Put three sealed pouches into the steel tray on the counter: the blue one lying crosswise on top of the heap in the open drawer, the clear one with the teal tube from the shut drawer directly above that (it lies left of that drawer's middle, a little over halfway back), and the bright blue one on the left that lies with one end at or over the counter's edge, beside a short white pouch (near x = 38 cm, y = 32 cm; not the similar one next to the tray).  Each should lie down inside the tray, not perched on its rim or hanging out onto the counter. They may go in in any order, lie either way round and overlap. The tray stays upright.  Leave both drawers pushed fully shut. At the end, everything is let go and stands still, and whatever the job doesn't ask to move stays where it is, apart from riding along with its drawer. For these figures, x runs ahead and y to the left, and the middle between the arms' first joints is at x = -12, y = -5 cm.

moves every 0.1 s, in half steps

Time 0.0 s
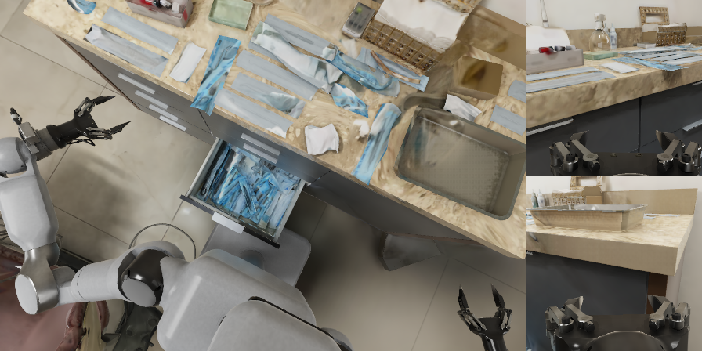C582 R649725208496528596600502503088e567706104 L398722332581527552554502416089e365711207

R488508507497500503500 L501510493497498499500
R476516515496502506500 L501518487493498499500
R457526525493502509500 L503534477488496497493e494474472
R446534530492502512500e470486482 L503540472485496496493e493466468
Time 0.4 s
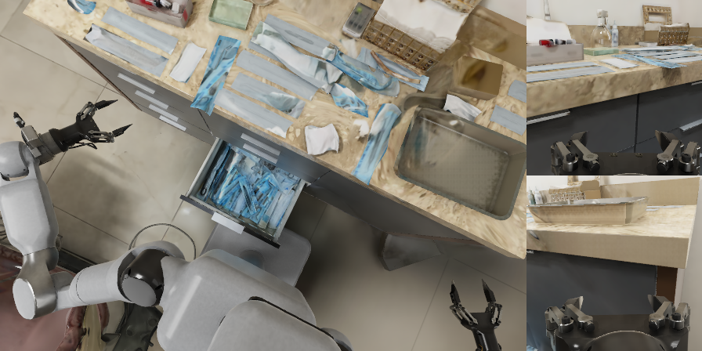C582 R643729211496531595600507501088e564706103 L399726329580528552555497417085e365710204

R439534535490502513500e471486484 L505550465481496497491
R438538533490502513500 L504546468483496496495
R438534533491502510500 L505544467483496496493
R440536533490502513500 L504544468482496495495e497474473
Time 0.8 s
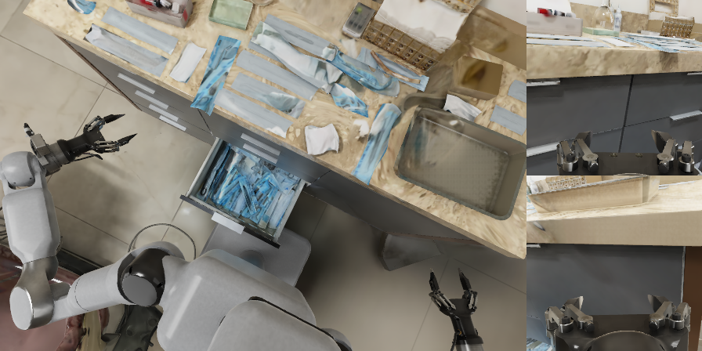C582 R632736218496537593599516498088e559705100 L399734323580532551557486419077e365707198

R439534535490502513495 L504544470484496494492e496468476
R439532535492502512495 L504548468483496496495
R438532533492502512494 L505544467483496496493
R440534533490504513500 L504542468483496496495
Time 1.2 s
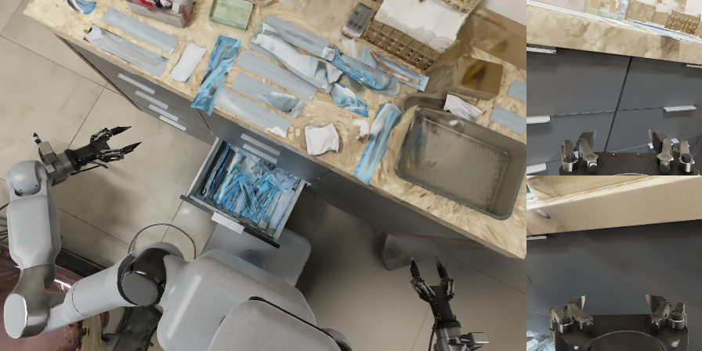C582 R621743224495543590597525494082e555705099 L400743317579535550559475423069e365703194

R440532533490502513500e496482491 L504542468483494496492
R438532533492502512500e502474490 L504544468483494496495e498476481
R438536533490502513500 L505544467484496494493e496474486
R436536534490502513500 L505546467483496496495
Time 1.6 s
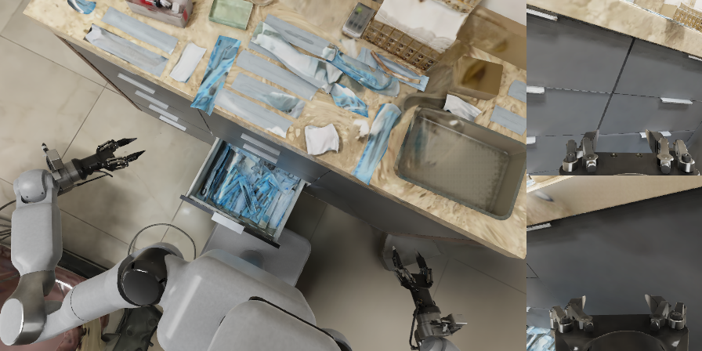C582 R609751231493548587594533489081e555702098 L401751311579538548561465429061e365700190

R439532535492502512500 L502546471483496496492
R439530535492502512500e525470498 L504544468483496496494
R441530534492502512494e538460497 L504544468482494495493
R435536531490500513494 L501544467482494495495
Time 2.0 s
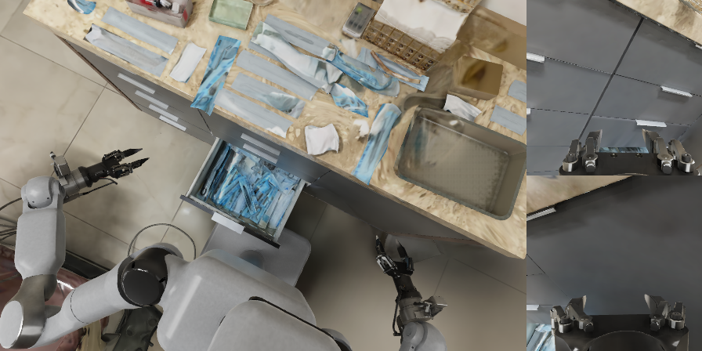C582 R598757238491552585590540485078e560699099 L402760305579541546561455435053e366699188

R437536532490502513495 L504544468485496496493
R441532534490502513500e544482511 L502544469485494496495e498486494
R439530535492502512500e560470513 L501546467482494495493e498484494
R437536530490500511500 L500546465481496497495
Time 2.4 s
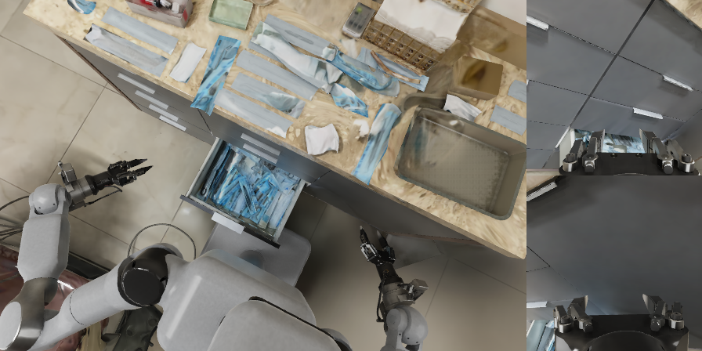C582 R587764244489557581586547479075e568697101 L403768298579543544562446443046e366697187

R436536528490500513500 L500544470483496496492
R440532533493500509500e558492529 L502542471483496496494
R441534530492500508494e570484535 L502544469483494496493
R438538527491498508494 L502544469483494496495
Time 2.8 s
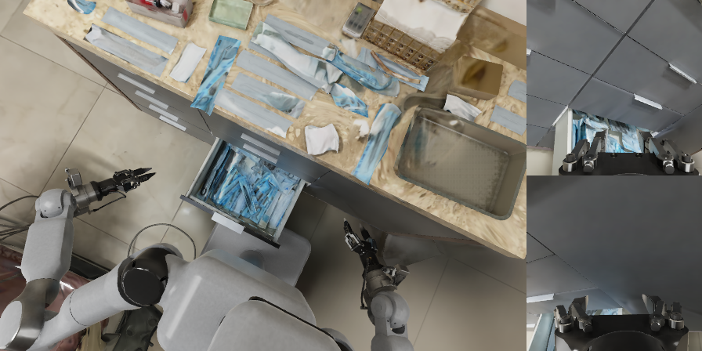C582 R575772250485561578582551475072e579697107 L404776292579546541562439451037e366697186

R440536528492498508494 L501546467482494495493
R443536529492496506500 L501544471484494494495
R442536527492496506500e555516550 L501544471485494496491
R444536527493496503500e548522551 L502544469483494496493e494492507
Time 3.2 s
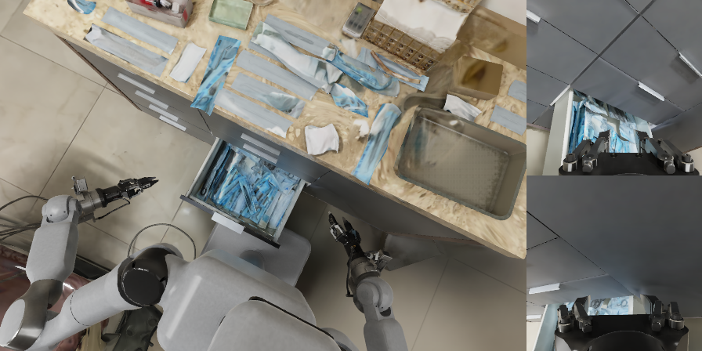C582 R564779256481565573581553474068e588702116 L404785287579548539561431460029e367698186

R445542524492494501500 L504544470483494496489e493492509
R444540527493494503500 L503546466483496496492
R448540525492492501500 L504544468485496496488
R447540523494492501500e501556543 L506544473485496496492
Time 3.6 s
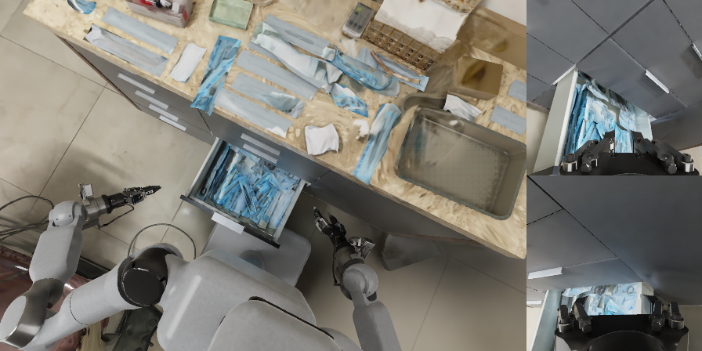C582 R554787259477569569581553474068e589712123 L405792281579550536560427469018e366697187

R448542525495492498500e505552546 L507544475485496496490
R446546521492490497500 L507546475486496497494e492500517
R446544521492488497500 L507546475486494497489e490498517
R450544520494488496500 L509546470484496498493
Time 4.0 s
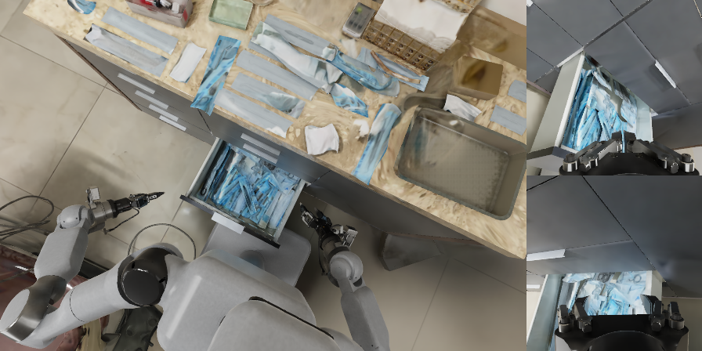C582 R541797264473573563584549478068e588724133 L407802275579551533559422480001e365699190

R449546518495488493500e508536553 L509546470486496497500
R448548516494486492500e516530561 L512544477488496497500
R450548515494482492500 L512546477488496498500
R450550515494482492500 L512546477488494498500e496508517
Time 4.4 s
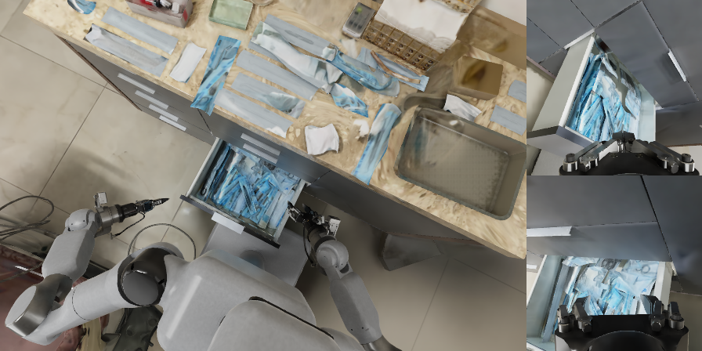C582 R531807267471577557589544486068e588732144 L410810271579553531558420488000e366702191

R451552513493482490500 L515546478487494499500e495508519
R450552511493482488500e508526568 L515548474487498499500
R451552513494480487500e516518576 L517546479488498498500
R454552514495478485500 L515546480488496498500
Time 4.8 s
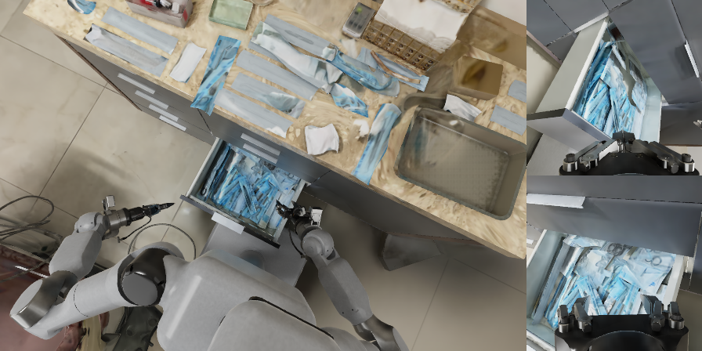C582 R521817270470582549593536497068e587738156 L413819266579554529558418496000e366705194

R451554508495478485500 L517546479490496498500
R451552508496480486500e495520570 L518548481491496500500e503518516
R454554509494480487500e499514579 L521548482489496500500e500516520
R455552513495478485500 L520546480489498500500
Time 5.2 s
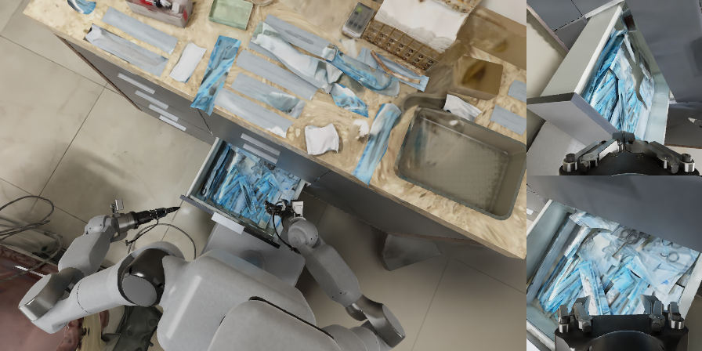C582 R510827271472586542596527510068e585743170 L417828263578556527557418504000e368710196

R452552510495478485500 L521544484491496500500
R451554508494478485500e482514580 L521546484494496501500
R457556508494480485500e487506586 L523546483494496501500e509524511
R464556511496480486500 L522546486492496501500e507522517
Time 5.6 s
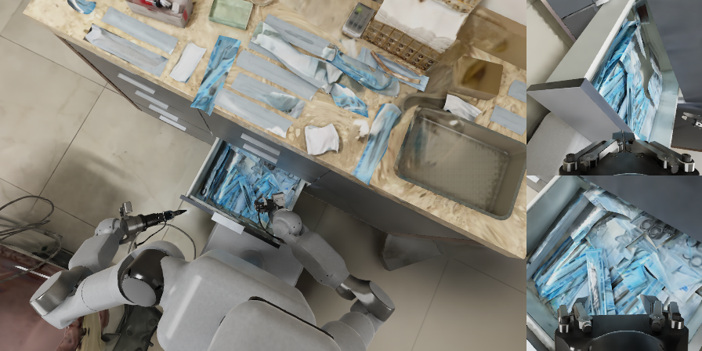C582 R500838273474590535595518524068e580746185 L421837260577557527557418509000e370715197

R462560508497484488500 L524546485492498501500
R466564506495486489500 L526544489494498501500
R469566503497488493500e474500566 L528546488494496501500
R475568507498492494500e479496566 L526546489494496501500
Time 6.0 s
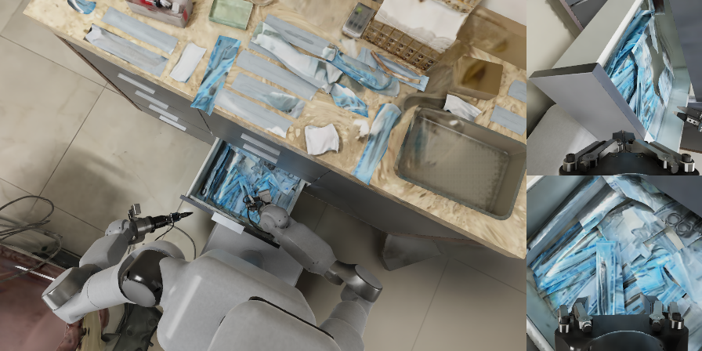C582 R492850275476592531593513533068e574748196 L426846258577559526557419514000e373721198

R487566506499494494500 L524540490494498502500e514524511
R488556503 L520534491496498502500e508518514
R493548499 L517526493496498502500
R497528497e495492533 L507518497
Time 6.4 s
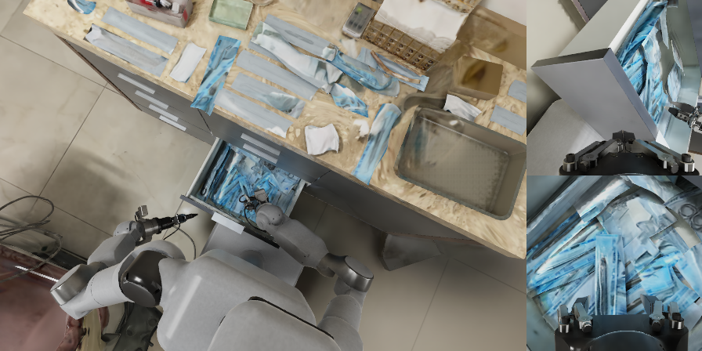C582 R490859276477592530593511535068e569749202 L430852257576560525558420517000e375724199

R494522496e499488538 L509514496
R501520506 L508516494
R496522502 L508516494
R497520499 L507512497498498501500e498504512
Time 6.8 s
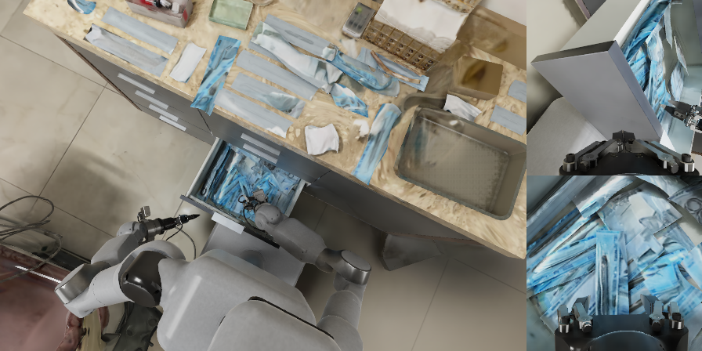C582 R489864276477593530593511535068e568748207 L432854256575561526558420518000e377726200

R497518497e493496518 L506510498e497502512
R495516498e493494523 L505510496
R500514504 L504510500
R499514503 L504510498
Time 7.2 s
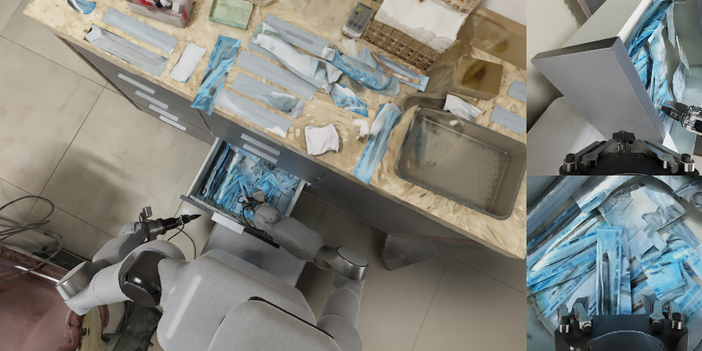C582 R488867275477593530593511534068e567747210 L433856256575561526558421518000e377727201

R498510501 L503508497498500501500
R497504499 L501504497
hold
hold
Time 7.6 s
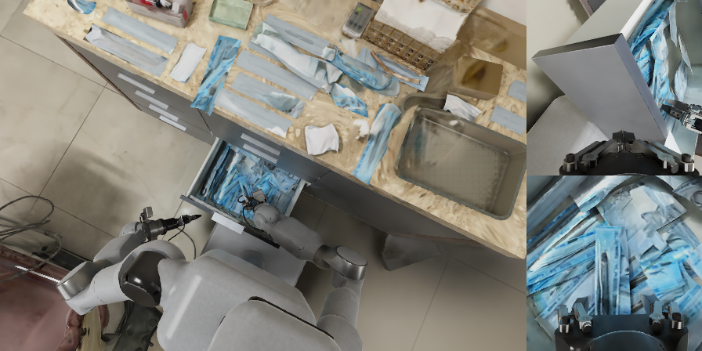C582 R488868276478593530593511534068e566747210 L433857255575561525558421519000e377727201

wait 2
R496506500
R496512500499498498500
R496512500
R496512500
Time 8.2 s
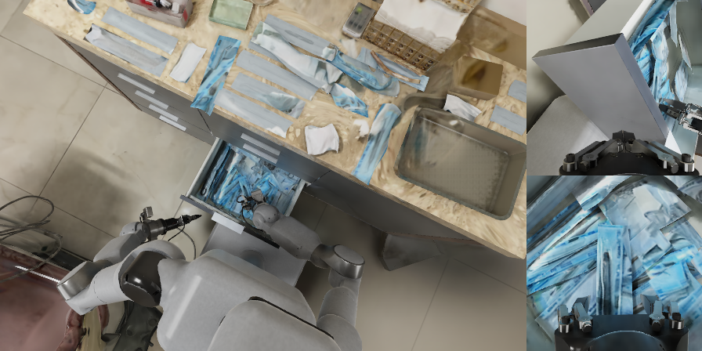C582 R487869276478593530593511535068e564748211 L433857255575561525558421519000e377727201

R497514499
R497512499
R498512501
R496514502e492498512
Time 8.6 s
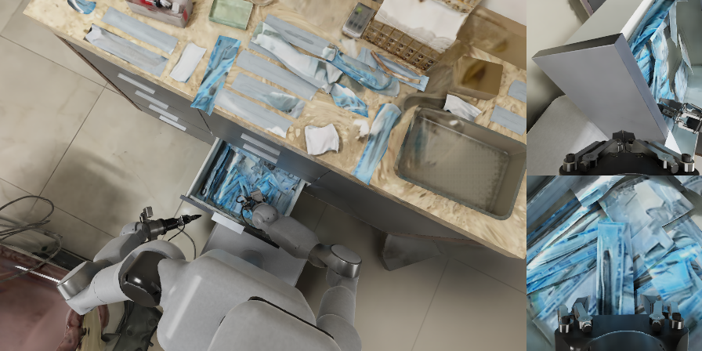C582 R487872276478593530593511535068e562748211 L433857255575561525558421519000e377727201

R498512501e494498511
R502512504
R502512506
R502512504
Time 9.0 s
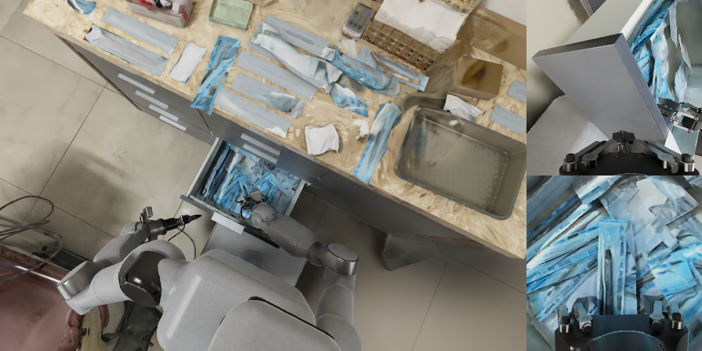C582 R486874276478593530593511536068e560748213 L433857255575561525558421519000e377727201

R500500500
R500500500
R499500498
hold
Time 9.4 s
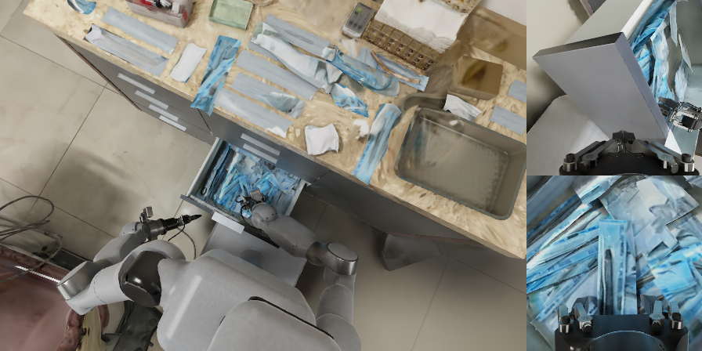C582 R486874276478593530593511535068e560748213 L433857255575561525558421519000e377727201

R499500498500500500494
R499502498500500500494
R501502497500500500488
R502502499500500500488
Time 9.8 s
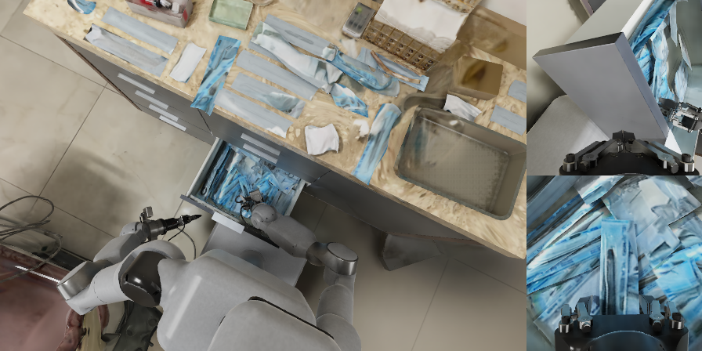C582 R485874276477593530593511536059e560748213 L433857255575561525558421519000e377727201

R504502500500500500488
R509504500499500498488
R510504502499500498488
R512504503499502498488
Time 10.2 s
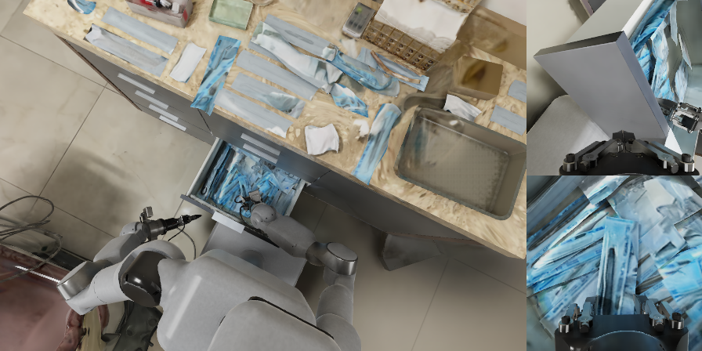C582 R484874276476592529592513536046e560748213 L433857255575561525558421519000e377727201

R516504502500502496488
R516504502500502496494
R514504503501500497494
R514506503499500498494
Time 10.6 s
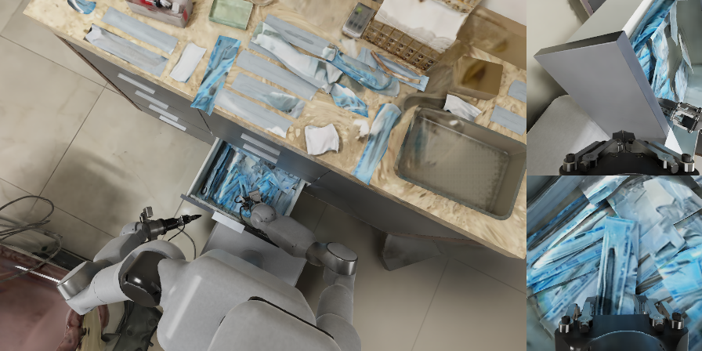C582 R484874276476592530592512536046e560748213 L433857255575561525558421519000e377727201

R514506503499502498504
R514504503
R514504503
R514504503
R519480494501498497500
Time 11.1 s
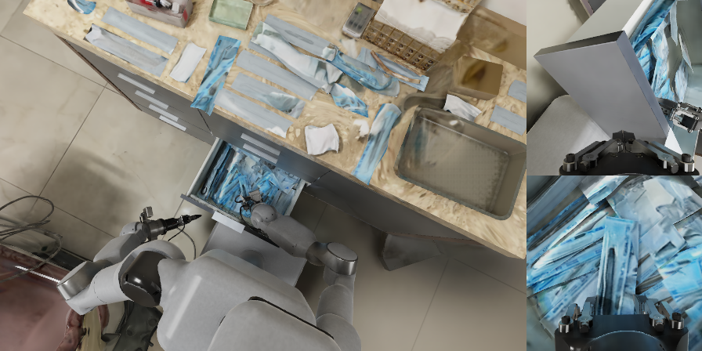C582 R485873275476593529592512536046e562748212 L433857255575561525558421519000e377727201

R522456486503496497500
R522418481504490500500
R513390475505486502500
R523380477508484503500
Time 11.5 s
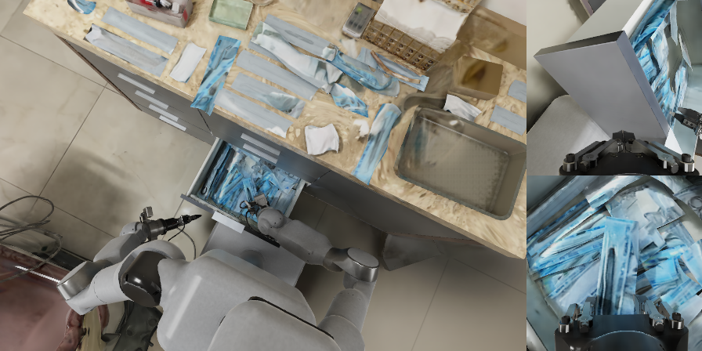C582 R491858271476592530590510542046e576742209 L433857255575561525558421519000e377727201

R520380476507482506500
R531384480508482503500
R534384483508480503500
R535386480508480503500e581414502
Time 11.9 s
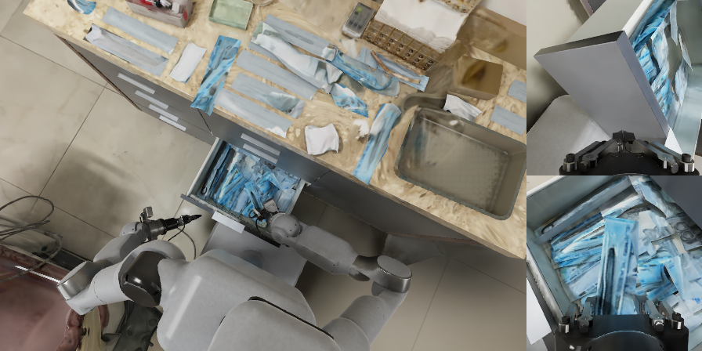C582 R499836266470590530584510554046e594729205 L433857255575561525558421519000e377727201

R538384481510480502500e578406503
R537384480510478502500
R538386477508478503500
R539388479507480501500
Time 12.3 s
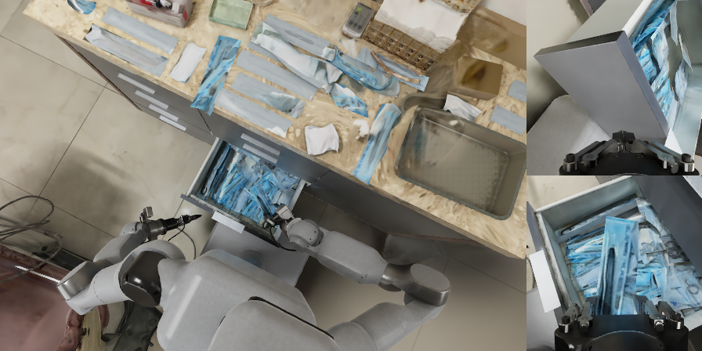C582 R506816262465588531576508565046e607713203 L433857255575561525558421519000e377727201

R540388481507480501500e554394474
R519430489505488502500e530430489
R507474501
R497498497
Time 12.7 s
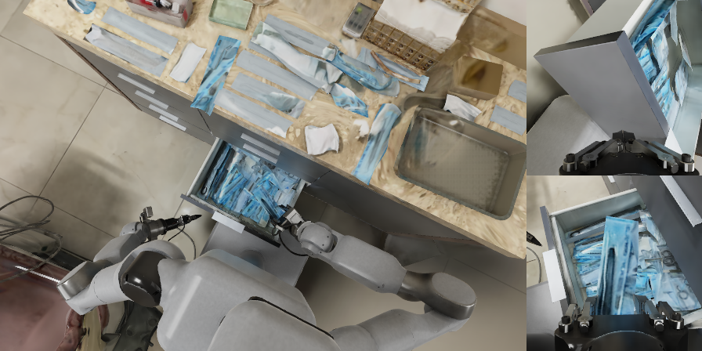C582 R511802259461587530570506571046e614700199 L433857255575561525558421519000e377727201

hold
hold
R506484499 L504500509
R513468499499498498500 L511500519
R521448498498494496500e515444504 L519498540
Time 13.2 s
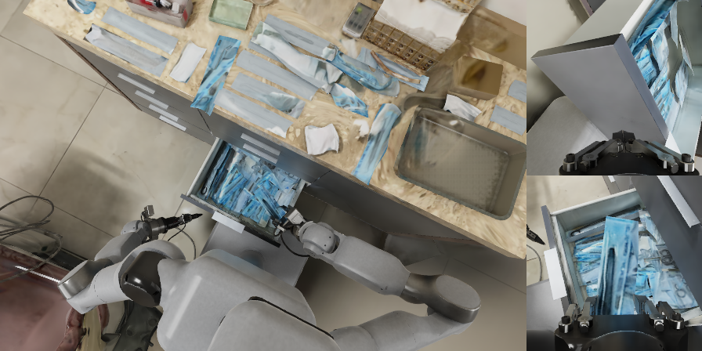C582 R513798259462588529569506572046e615697198 L434857257575562525558421520000e377728202

R523436499498494496500e518428505 L526498554
R527432497500494496500 L531496565
R525432493499494494500 L531496567
R524430494498494494500 L537492580e504516544
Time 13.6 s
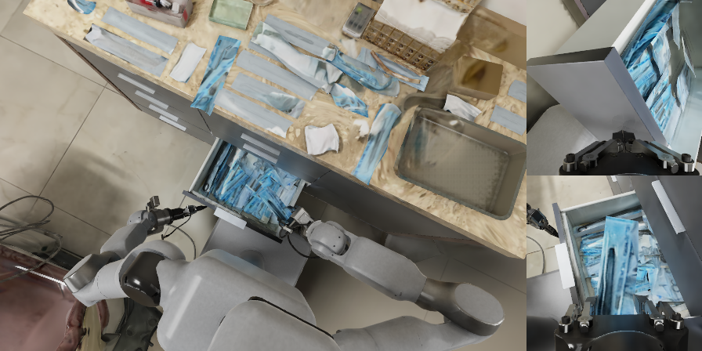C582 R518785257464589526566505575046e618684197 L439858267574563524559422521000e379731207

R523428499498494496500e509414496 L538490582e502514549
R530432498500494496500 L536492578
R529432496500492496500 L534494573
R528434494500494496500e497402488 L534494573
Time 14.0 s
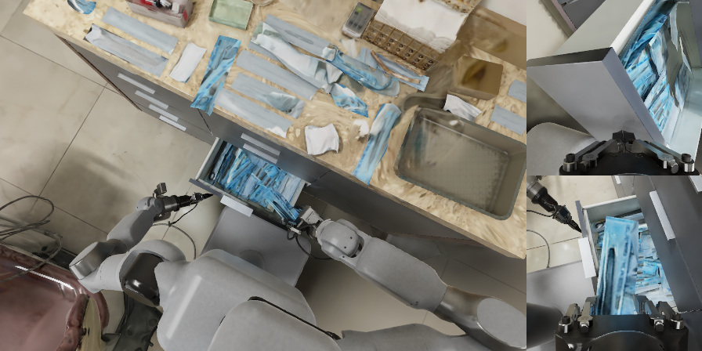C582 R523772257465591524563504578046e619667194 L446857280575562524559422520000e380735215

R530432498499494494500e492398486 L534494573
R529432496499494494500 L535494574e509514551
R530432498499494494500 L535494574e510510557
R529434496498494494500e479410468 L533496571
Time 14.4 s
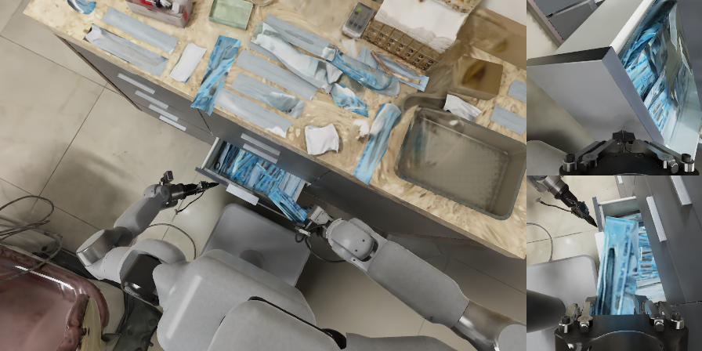C582 R529758255467592521559503580046e617649189 L452857293575562524559422520000e383738223

R530434498499494494500e475410467 L531496572
R530434498499494494500 L531496572
R529434496500494496500 L534496573e519512555
R530432500500496496500 L534496573e519508559
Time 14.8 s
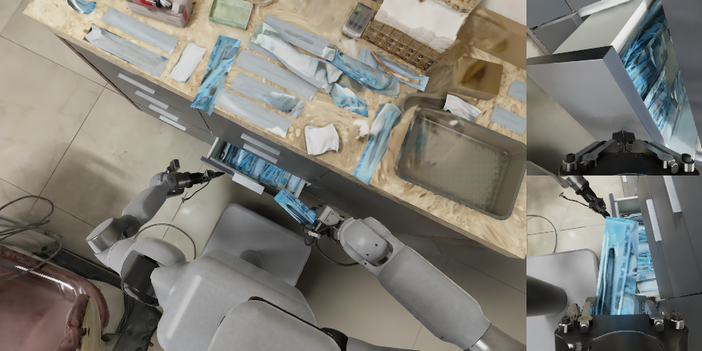C582 R533746254469593518556503583046e613636182 L458857304575562524558421520000e387741231

R531432502499496494500e465432454 L531496572
R531432502499496494500e464436457 L531496572
R533432501499496494500 L531496572
R533432501499496494500 L532496573e530506559
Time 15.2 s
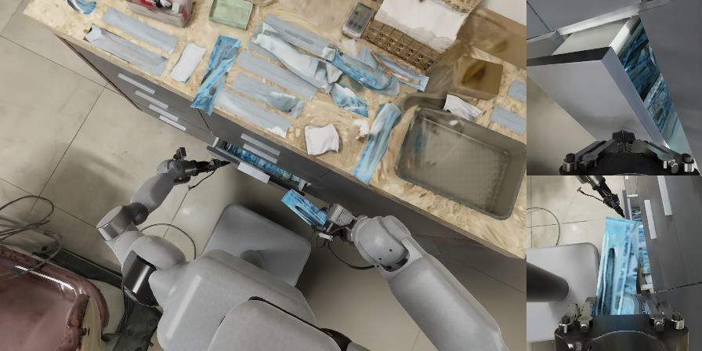C582 R539733253471595515553502585046e607625173 L464857316575562524559421520000e392743240

R531432502500496496500 L531496572e532502563
R531432502500496496500 L530496568
R529432501500496496500e457454462 L529496566
R531432502499496494500e450448465 L524496555
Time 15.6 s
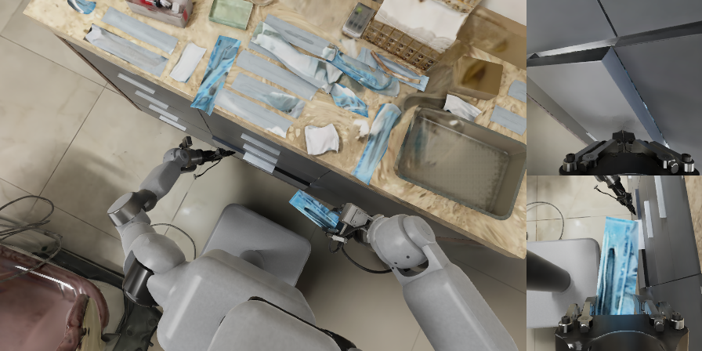C582 R545718251474596512549502587046e600617164 L470857329575562524559421519000e399744251

R536432502501496493500 L521496548
R537434504502496495500 L512498528e512492532
R537434504500496496500e458466474 L507496517e500488524
R543438509e452458480 L501484506505500496500
